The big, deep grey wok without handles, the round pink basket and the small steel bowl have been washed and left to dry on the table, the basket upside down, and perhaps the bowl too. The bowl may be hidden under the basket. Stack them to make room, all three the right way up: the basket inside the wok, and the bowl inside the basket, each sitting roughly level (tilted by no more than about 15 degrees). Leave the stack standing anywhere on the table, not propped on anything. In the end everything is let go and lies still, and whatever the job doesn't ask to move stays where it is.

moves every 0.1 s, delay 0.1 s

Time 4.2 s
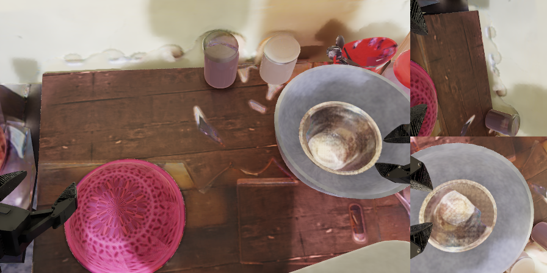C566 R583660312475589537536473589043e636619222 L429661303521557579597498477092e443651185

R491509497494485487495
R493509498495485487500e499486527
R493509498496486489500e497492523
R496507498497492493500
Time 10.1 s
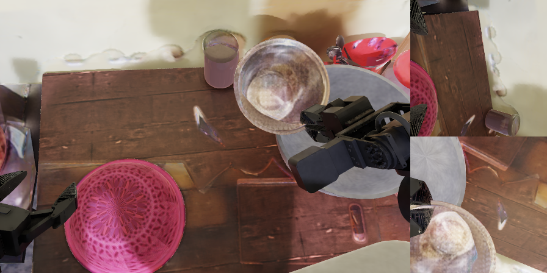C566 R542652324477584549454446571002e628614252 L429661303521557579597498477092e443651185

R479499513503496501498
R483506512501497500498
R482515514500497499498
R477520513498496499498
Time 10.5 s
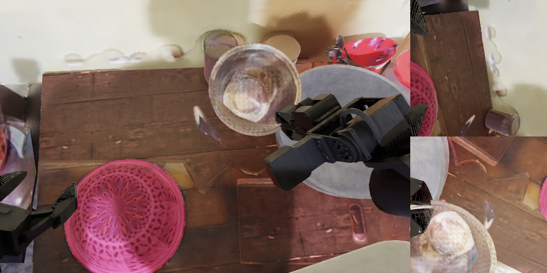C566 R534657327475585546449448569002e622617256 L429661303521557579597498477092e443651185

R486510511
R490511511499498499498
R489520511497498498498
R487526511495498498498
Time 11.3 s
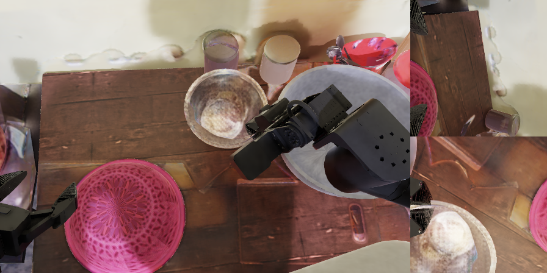C566 R524679329476593529440463571002e610623263 L429661303521557579597498477092e443651185

R497513510498500499498e487507503
R496510508498500500498
R500506510499501500498
R499503509500501500498
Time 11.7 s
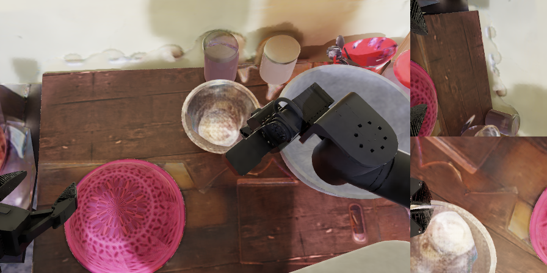C566 R523685329478595524439468572002e606624264 L429661303521557579597498477092e443651185

R499502509500501500498
R498500509
R499500509501501500498
R500502507
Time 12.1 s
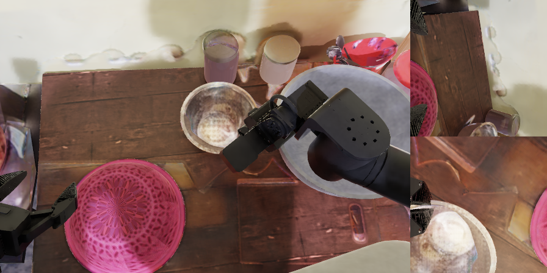C566 R522687330479595522439470573002e604625265 L429661303521557579597498477092e443651185

R501504505500500499498
R502505504
R503506503499501499498
R504505502
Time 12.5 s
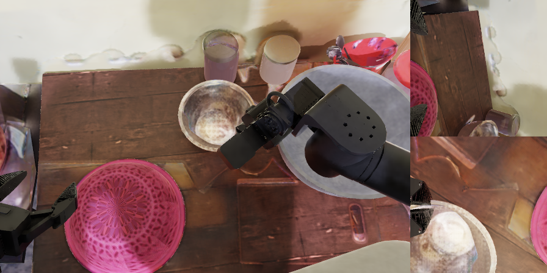C566 R521687332479595522438470572002e603625266 L429661303521557579597498477092e443651185

R505505501
R500500500500500500498
R500500500
R502496500
R502496500
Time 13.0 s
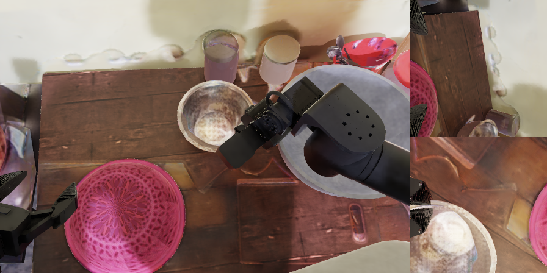C566 R520687331478595520438470572002e603625266 L429661303521557579597498477092e443651185

R502496502
R502497505
R502497505
R502497505
R501496506501501500530
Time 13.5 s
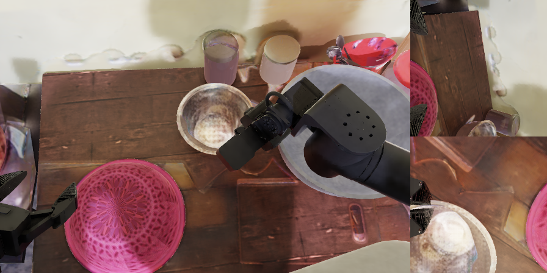C566 R520687330479596519437471572002e603625266 L429661303521557579597498477092e443651185

R500496506501501500530
R500490506501501500525
R498484505501500501509
R498472505
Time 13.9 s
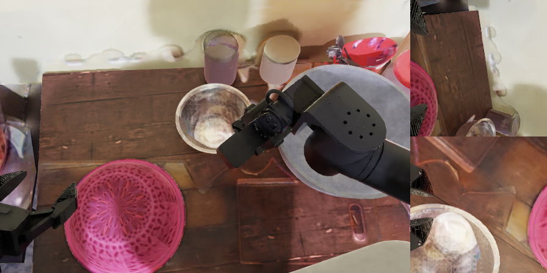C566 R521686330479596519438472573030e603624266 L429661303521557579597498477092e443651185

R501464504
R503458503
R503456501
R501471503
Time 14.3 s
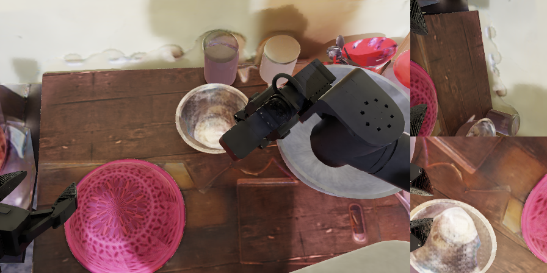C566 R522673329479596518437472573031e604621268 L429661303521557579597498477092e443651185

R500487505
R501496504
R500496503
R500496503
R500496504
R500497503
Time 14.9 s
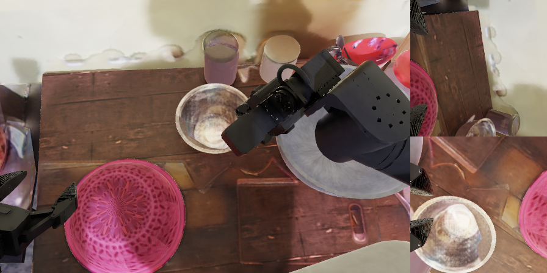C566 R522669329478596519437471573031e605619269 L429661303521557579597498477092e443651185

R500498502
hold
hold
R496500499502496500500 L500501498499504501494
R493501496503491501500 L500502496497508502494
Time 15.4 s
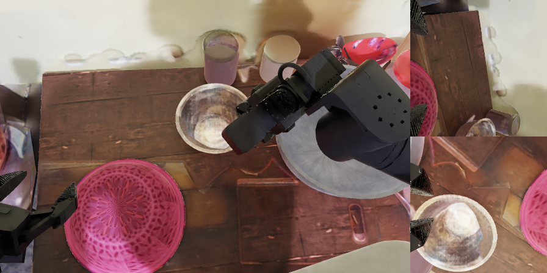C566 R522668330478595520437470572031e605619269 L429660303521557579597498475092e441651185

R490504492503487501494 L497506494496511503490
R489506490503486502494 L496508493496513504492
R487508487503485502492 L493511490495514504490
R488510485503484502494 L492513489495514504493
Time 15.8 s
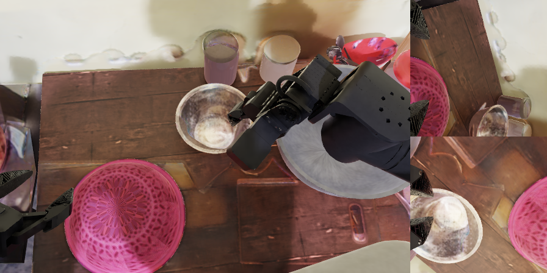C566 R516669327470593522424463554025e608618268 L429663300534563570590500456081e431647183

R487512484503483503493 L490516487496515503490
R488513484502483503495 L491518486496516503492
R488515483502483504494 L488520485496515503489
R487516482502484504495 L490520486497516502492
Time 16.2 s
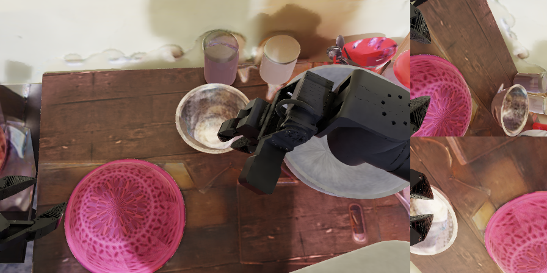C566 R509672321460590517416456531018e609618266 L426669295546567558577502436070e422641181

R489518482501484504493 L489522485497516501490
R487519481501483505495 L488523485497516501493e479485500
R488521482501484505495 L488523485498516501490e480486503
R488521481500484506500 L489523485498516501493
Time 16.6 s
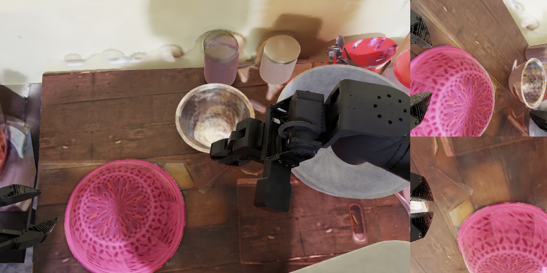C566 R504678314451586510414450511012e609619266 L423676290556569546562502421061e415637181

R488522482499484507500 L491524486498516500495
R490521485499486506500 L492521489498514500500
R494515490499491503500 L494513494499509500500
R495512493499493503500 L495510496500507500500
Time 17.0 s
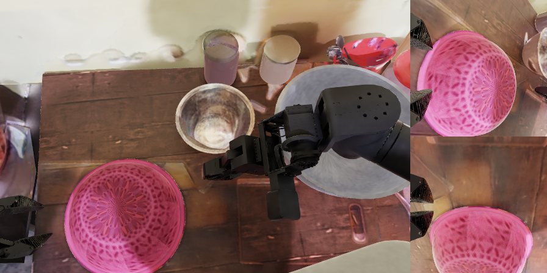C566 R499686307441581498419441492009e606620268 L420685285564570530542501409055e409633185

R494512493499493504500 L496509495500508499500e486490508
R496513493498494503500 L497509495499507499500e485488508
R496510494498494502500 L496509496499506500500
R498506497499497501500 L499506498
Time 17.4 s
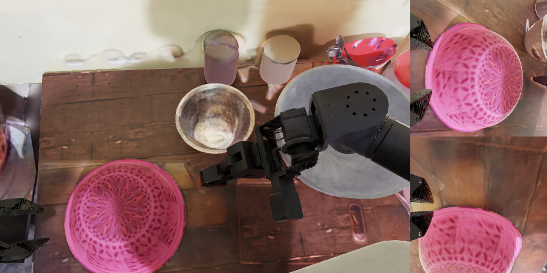C566 R497690305438578490424437486009e603620269 L418688283568570524533501405055e405630188

R498505498499498501500 L499504499500502500500
R499506496499497502500 L499503498500503500500e492492503
R498507496499497501500 L498504498500503500500e490491505
R498507497499497501500 L498505497499503500500
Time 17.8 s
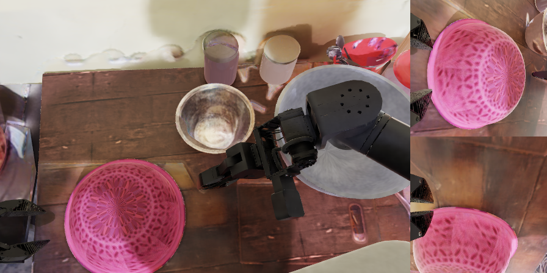C566 R497691304436576488426435484009e601620270 L418689283568570522529501404055e403629189

R497506497499496502500 L499505497499503499500
R499507497499497501500 L499504498500504500500
R499505498 L499502499
R499503497 Le494494502
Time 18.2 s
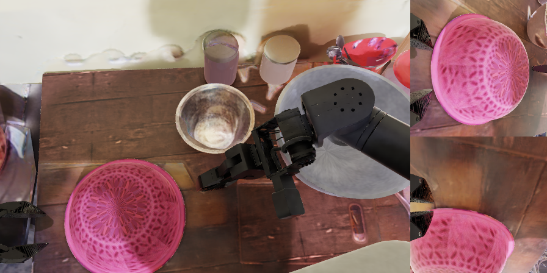C566 R496693304435575485428434482009e599620271 L418691282570569519525500403055e401628191

R499501498 Le495494501
R499501498 L499501499
R499501498
R499501498
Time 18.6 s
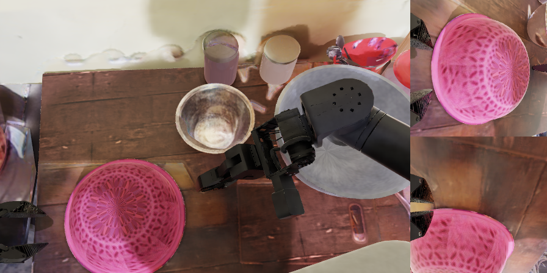C566 R496693303435575485428434482009e599620271 L418691282569570518525500403055e400626191

R500501498
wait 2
R491509495499499501500 L505508501
R481517490 L511515501
R482518489 L514518502
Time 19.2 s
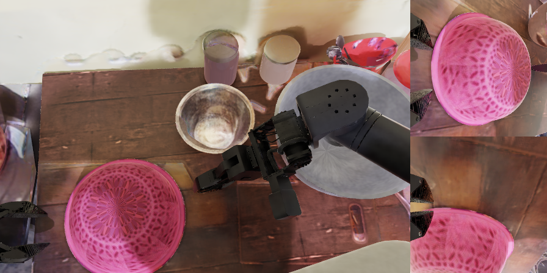C566 R492696302435574484428433481009e596621271 L419694282569570518525500403055e401627192

R487515493 L513516503
R492511498 L511511503
R494508498 L510508503
R497507499 L509505503
